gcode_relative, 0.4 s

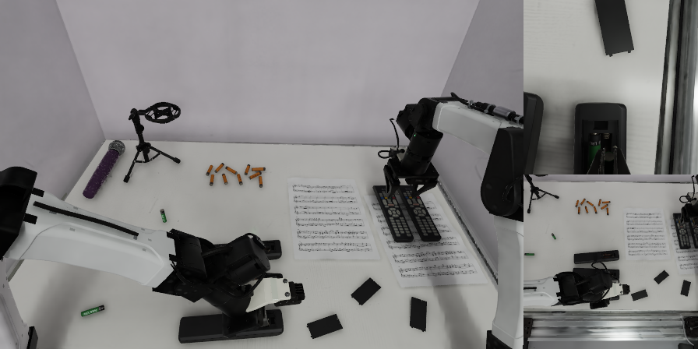R 434 -356 94, 4 0 -100, -5 100 -1, 62. L 118 1 48, 7 -48 -88, -99 -11 -2, 9. Camera -176 7 670, 76 0 -65, 1 -100 2

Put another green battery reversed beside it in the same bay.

T2 G91 G1 X1.5 Y-0.7 Z0.6 A-0.2 B-0.2 C-0.1 S0.0
